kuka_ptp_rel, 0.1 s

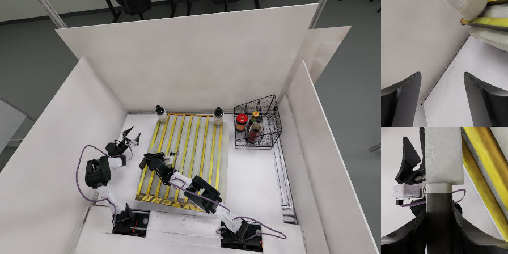R joints 60 126 84 23 16 113, 330 233 144, 69 63 -36, -47 0 -89, 32. L joints 20 122 54 74 54 44, 512 362 134, 82 -56 6, -33 -57 -75, 60. Camera -12 -196 1064, 51 17 -84, 9 -99 -14

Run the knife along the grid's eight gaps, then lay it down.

R: PTP_REL {A1 1.47, A2 -1.13, A3 -1.79, A4 0.50, A5 0.73, A6 0.13}
R: GRIP(0.0)
L: GRIP(60.4)
